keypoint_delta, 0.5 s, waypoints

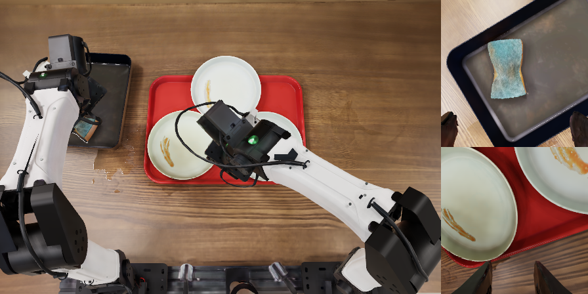R 1 785 231, -23 95 20, 80 30 -51, 31. L -330 756 343, -37 89 25, 56 -1 83, 83. Camera 907, -1 95 31, 100 1 0

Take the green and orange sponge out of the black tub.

R493519507494499497484499500 L496505500491500495499497500
